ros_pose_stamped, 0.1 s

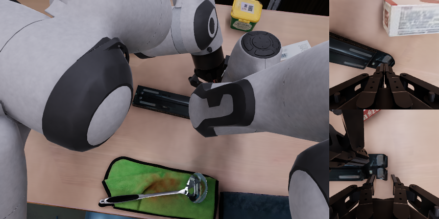R 420 -115 57, -1 0 -100, -9 -100 0, 28. L 473 -81 68, -36 -35 -87, 45 -88 17, 1. Camera 60 -1 888, 39 6 -92, 15 -99 0
right_pose: {position: {x: 0.4200, y: -0.1153, z: 0.0569}, orientation: {x: -0.999, y: 0.047, z: 0.003, w: 0.002}}
right_gripper: {position: 0.0282}
left_pose: {position: {x: 0.4732, y: -0.0814, z: 0.0684}, orientation: {x: 0.943, y: 0.208, z: -0.220, w: 0.138}}
left_gripper: {position: 0.0013}

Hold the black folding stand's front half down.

right_pose: {position: {x: 0.4193, y: -0.1181, z: 0.0366}, orientation: {x: -0.999, y: 0.047, z: 0.004, w: 0.000}}
right_gripper: {position: 0.0281}
left_pose: {position: {x: 0.4695, y: -0.0905, z: 0.0536}, orientation: {x: 0.943, y: 0.208, z: -0.218, w: 0.139}}
left_gripper: {position: 0.0008}
